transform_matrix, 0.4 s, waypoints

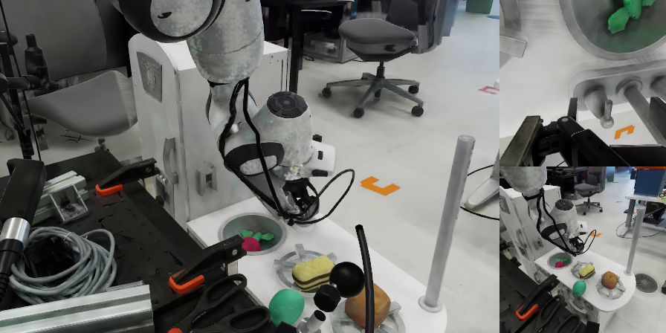R 691 166 71, 33 29 -90, -8 96 28, 71. Camera 125 -512 663, 48 73 -49, 84 -54 0
matrix: -0.941 -0.079 0.328 0.691 0.021 0.957 0.290 0.166 -0.337 0.280 -0.899 0.071; gripper: 0.071

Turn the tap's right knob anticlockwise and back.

matrix: -0.938 -0.099 0.332 0.697 0.000 0.959 0.284 0.166 -0.347 0.267 -0.899 0.061
